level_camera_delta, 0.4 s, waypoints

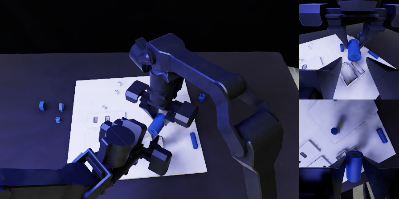R 29 618 454, 0 100 -1, 86 -1 -52, 30. L -5 609 400, 47 40 79, 86 -1 -51, 49. Camera 713, 0 76 65, 100 0 0

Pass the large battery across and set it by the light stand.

R500500500500500500495 L517512528500500500499
